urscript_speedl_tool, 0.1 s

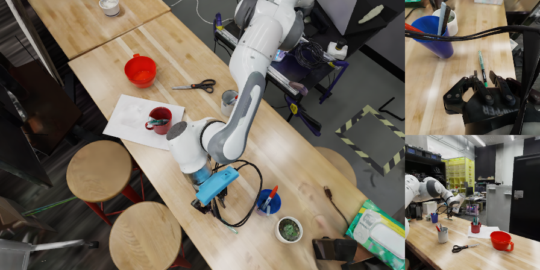R 53 919 186, 37 81 -46, -76 -3 -65, 41. Camera 962, 0 89 46, 100 0 0

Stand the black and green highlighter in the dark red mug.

speedl(in_tool([-0.016, -0.003, 0.029, -0.03, -0.03, 0.01]), a=5)
rq_move(137)
